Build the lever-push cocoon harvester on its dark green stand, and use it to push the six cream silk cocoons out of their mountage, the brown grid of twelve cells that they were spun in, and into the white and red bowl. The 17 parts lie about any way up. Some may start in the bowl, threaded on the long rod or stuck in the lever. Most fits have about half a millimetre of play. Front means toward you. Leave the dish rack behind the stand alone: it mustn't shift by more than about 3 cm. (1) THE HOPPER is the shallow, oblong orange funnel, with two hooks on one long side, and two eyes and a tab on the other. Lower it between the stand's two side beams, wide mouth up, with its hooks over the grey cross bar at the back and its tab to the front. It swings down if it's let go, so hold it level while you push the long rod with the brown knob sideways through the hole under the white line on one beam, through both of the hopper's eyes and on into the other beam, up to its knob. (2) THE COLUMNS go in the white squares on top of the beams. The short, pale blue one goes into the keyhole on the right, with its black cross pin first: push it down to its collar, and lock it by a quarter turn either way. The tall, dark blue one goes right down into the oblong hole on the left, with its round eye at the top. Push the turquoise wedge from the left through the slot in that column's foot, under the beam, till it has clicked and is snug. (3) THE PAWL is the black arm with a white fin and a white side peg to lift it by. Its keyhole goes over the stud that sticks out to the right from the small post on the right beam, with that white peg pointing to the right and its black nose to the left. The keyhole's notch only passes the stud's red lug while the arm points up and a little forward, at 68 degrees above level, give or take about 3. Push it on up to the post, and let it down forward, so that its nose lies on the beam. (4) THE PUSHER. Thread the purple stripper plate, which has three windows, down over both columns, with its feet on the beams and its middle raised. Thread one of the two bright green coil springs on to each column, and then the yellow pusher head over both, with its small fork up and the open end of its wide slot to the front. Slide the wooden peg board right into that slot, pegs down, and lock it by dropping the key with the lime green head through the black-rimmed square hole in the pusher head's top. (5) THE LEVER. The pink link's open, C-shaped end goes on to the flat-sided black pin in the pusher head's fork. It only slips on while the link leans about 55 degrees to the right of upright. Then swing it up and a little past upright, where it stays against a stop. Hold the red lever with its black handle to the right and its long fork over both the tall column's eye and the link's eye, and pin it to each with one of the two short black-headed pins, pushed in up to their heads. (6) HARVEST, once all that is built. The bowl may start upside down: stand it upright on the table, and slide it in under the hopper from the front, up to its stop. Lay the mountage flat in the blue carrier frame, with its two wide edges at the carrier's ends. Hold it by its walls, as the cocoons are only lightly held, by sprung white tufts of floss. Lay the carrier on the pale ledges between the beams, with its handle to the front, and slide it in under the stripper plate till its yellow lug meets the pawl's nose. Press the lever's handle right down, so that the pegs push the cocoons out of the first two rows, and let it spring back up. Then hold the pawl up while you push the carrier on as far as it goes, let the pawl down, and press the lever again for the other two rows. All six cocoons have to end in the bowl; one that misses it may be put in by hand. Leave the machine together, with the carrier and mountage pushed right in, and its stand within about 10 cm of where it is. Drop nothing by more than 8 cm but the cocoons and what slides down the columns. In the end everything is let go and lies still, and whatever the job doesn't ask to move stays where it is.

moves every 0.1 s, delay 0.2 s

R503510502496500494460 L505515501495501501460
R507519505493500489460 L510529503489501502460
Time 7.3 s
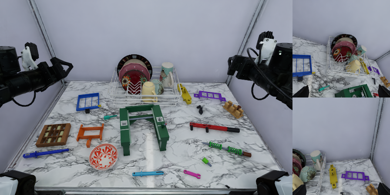C539 R586570380501515599599510497093 L426580375532526591582445487093

R508523506491500487464 L511535503487501503460
R508528506490500485488 L514542502485502504483
R507529505489499484493 L512548500483501505489
R507530504489498483500 L512550498482501505500
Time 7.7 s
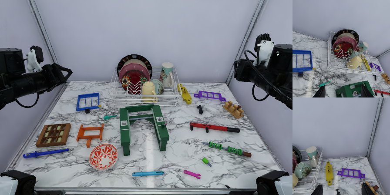C539 R588574381503519598600503496047 L429586375533533588583446489044

R509530504488498483500 L512548494483501506500
R510531503487497483500 L511548492482501507500
R509530502487497483500 L510549491483501507500
R510531501487496483500 L509549488482501508500
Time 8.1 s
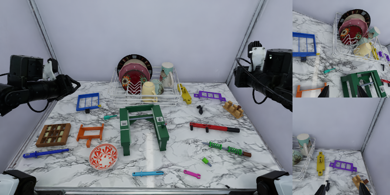C539 R591582382505529596599489498043 L433600375533550580586449497038

R510533500486496483500 L507550486482500509500
R510532500487496484500 L507546485483500509500
R510532499486495484500 L505546483483501511500
R510533498485494484500 L503547480483501512500
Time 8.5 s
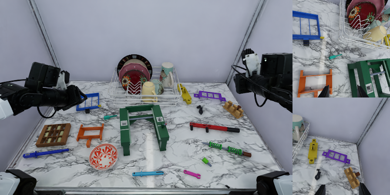C539 R594592383509541591596473503043 L437616372530567568590456504038

R510530497486495485500 L501543480484501511500
R511532495485494485500 L499544476484501512500
R511534493484493485500 L497544474484501514500
R511531494486494486500 L497539476485501513500
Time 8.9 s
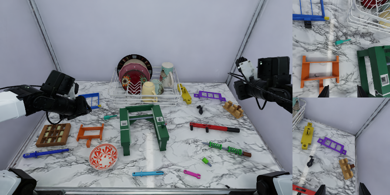C539 R597599382511550586592462510043 L439627368525578557594465507038

R512532492484493486500 L494540473485501515500
R512534491483492486500 L491539471484501516500
R511529491485493488500 L491534473486501515500
R512533488483491488500 L488535470486502517500
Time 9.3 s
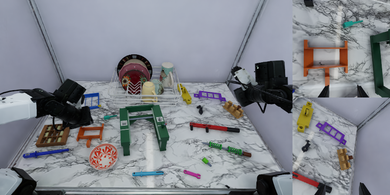C539 R601608380514561578585453522043 L440639360515589543597479509038

R512535485481490488500 L485535468485502518500
R510529488485491490500 L486527472488502515500
R510532484483490490500 L487517481492500511500
R510534481481488490500 L489507489496499507500
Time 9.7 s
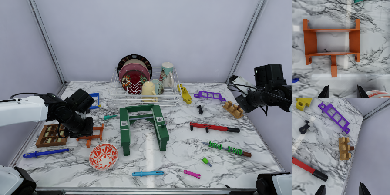C539 R605617377516571569578448535043 L438649352504595530600494507038

R513538477478487490500 L492503493498499505500
R513541474475485490500 L493503494498499504500
R511541470474484491500 L493503494498500504500
R509540467474482493500 L493503494498500504500
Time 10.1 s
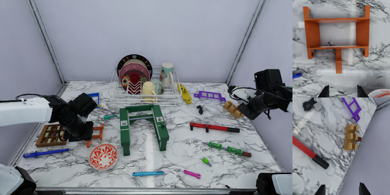C539 R610626372517580557570449551043 L437650351501596529600496507038

R508538464474482495500 L494503494498500504500
R507537462474481496500 L496502495498500503500
R505534460474480499500 L498501497
R503533458474480500500
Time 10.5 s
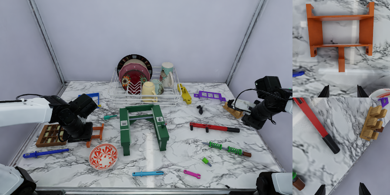C539 R613635365516589542560458568043 L436650350499596528600499507038

R500524467480484501500
R498521468481485503500
R497517470483486504500
R498517469483487505500
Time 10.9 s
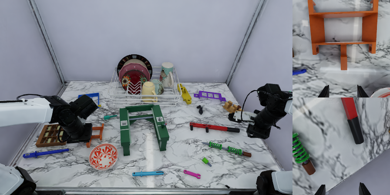C539 R615643356512596525548472583043 L436651349497596527600501507038

R497514474486490504500
R495512475487490504500 L501499502
R495510477488491504500
R495509477489492505500
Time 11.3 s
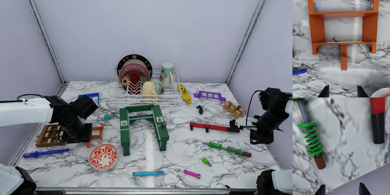C539 R616647350508599514540484590043 L436651349497596527600501507038

R495509478489494505500 L501499502
R495508479490494505500 L501499501
R495508480490494505500 L501499501
R495508479490494505500 L501499501
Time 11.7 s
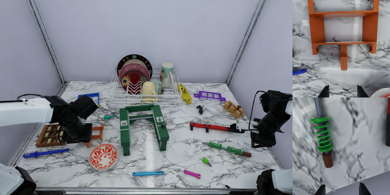C539 R616649347505599510536489593043 L436651349497596526600501507038

R495507481490495504500 L501499501
R495506484492496504500 L501499501
R495504486493497503500
R495503488494498503500
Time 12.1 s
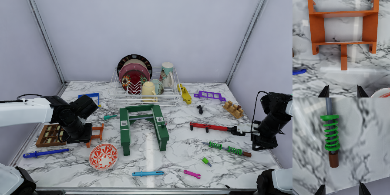C539 R616650345503600506532494594043 L436651349497596526600501507038

R495503488494499503500
R496503489495499503500
R496503490495499502500
R497502493497499501500
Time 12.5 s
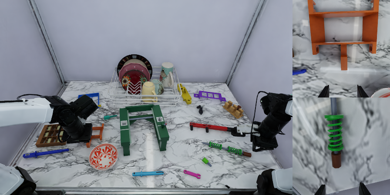C539 R615650343502600504531496595043 L436651349497596526600501507038

R498501496
hold
hold
hold
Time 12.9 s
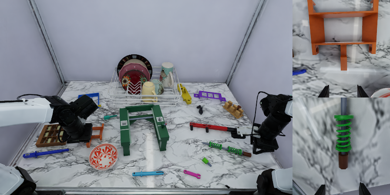C539 R615651341501600500530500595043 L436651350497596527600501507038

hold
R501511504500499500493
R501521506500499499493
R501522507500499499495
R502521510503499499500
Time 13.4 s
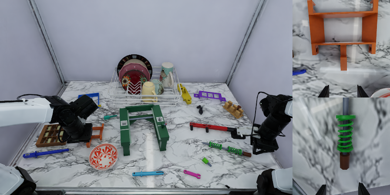C539 R614652340500600498530502595039 L436651350497596527600501507038

R503516513505499498500
R502516512505499498500
R502514510504499498500
R502512510504499498500
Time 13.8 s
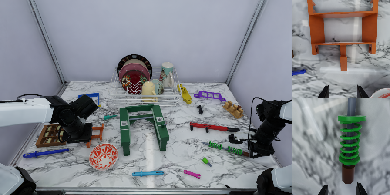C539 R614659340500600496530504595036 L436651350497596527600501507038

R502510510504499498500
R502508509504499498500
R502508508503499499500
R503508508503500499500
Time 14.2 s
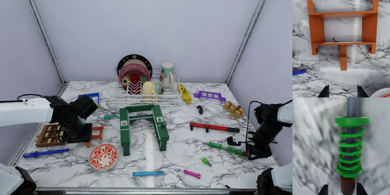C539 R614663341500600497530503595036 L436651350497596527600501507038

R503508507
R502505507503500499500
R502502507503500499500
R502501507503500499500
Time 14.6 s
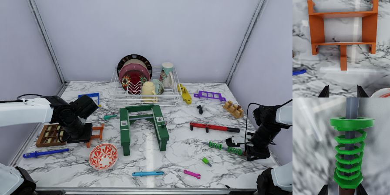C539 R614666341500600497530503595036 L436651350497596527600501507038

R502500506
R502501505
R502500504
R501500503
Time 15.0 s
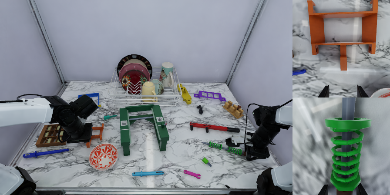C539 R615666342500600498530502595036 L436651350497596527600501507038

hold
hold
hold
hold
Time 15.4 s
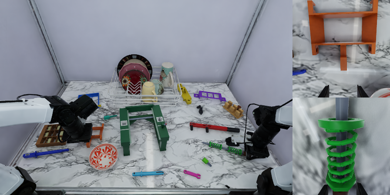C539 R615666342500600500530500595036 L436651350497596527600501507038

R500500500500500499464
R501500500500500499464
R501500500500500499480
R501500499500500500482
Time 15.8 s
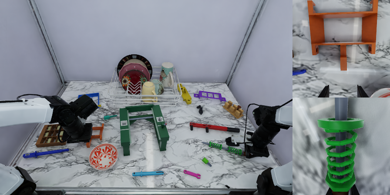C539 R615666342500600500530500595019 L436651350497596527600501507038

R500500499500500500482
R500500499500500500482
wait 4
R500494499
R500487499500500502490
R500477500501500504490
R500467502502500505490
R486456499504497506490
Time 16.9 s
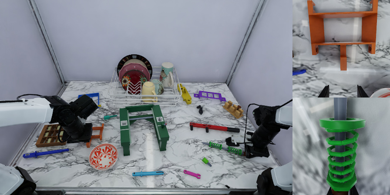C539 R615665342500600499530501595018 L436651350498596527600500507038

R471451492505493506490
R459459482504490505490
R452468478502488504490
R454477476500490503490
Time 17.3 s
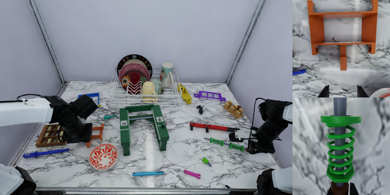C539 R612655341498600504526496596018 L436651350498596527600500507038

R454484477500491502490
R455487477500492502490
R456489478501493501490
R457492482501494501490
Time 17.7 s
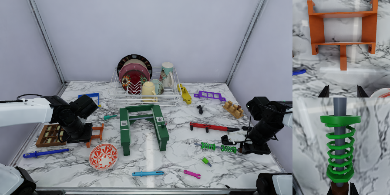C539 R598648336496600508509492599018 L436651350498596527600500507038

R458493487502495501490
R458494493503496501490
R457494501504498502490
R453494509505499503490
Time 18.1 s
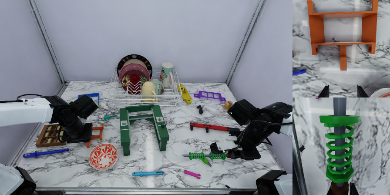C539 R582646328494600508491492599018 L436651350498596527600500507038

R449492517507500504490
R446493522508501506490
R444496524508501506490
R444498524508502507490
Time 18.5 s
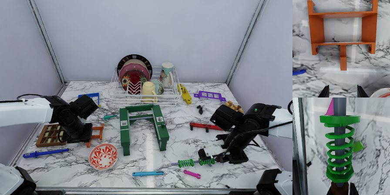C539 R570647327495600506484493598018 L436651350498596527600500507038

R444501525507501506490
R443502525508501506490
R451501523507502505490
R455501522507502505490
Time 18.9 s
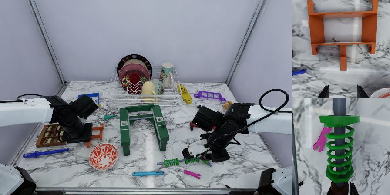C539 R557651331495600507482492598018 L436651350498596527600500507038

R459501521507502504490
R462503521507501503490
R464505519506501502490
R471507516506501502490
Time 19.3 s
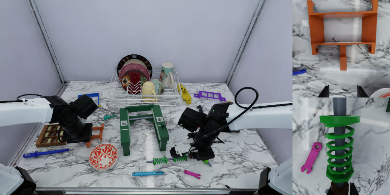C539 R548655335496599509482490598018 L436651350498596527600500507038

R475507514506501502490
R480507512506501502490
R482507511506501502490
R484507510505502503490
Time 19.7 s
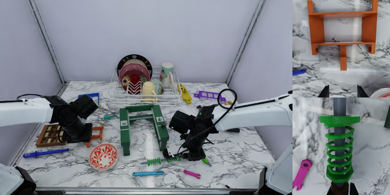C539 R544660336499599510481490598018 L436651350498596527600500507038

R485507509505501503490
R487504507504501503490
R490505506504501502490
R492506504503501502490
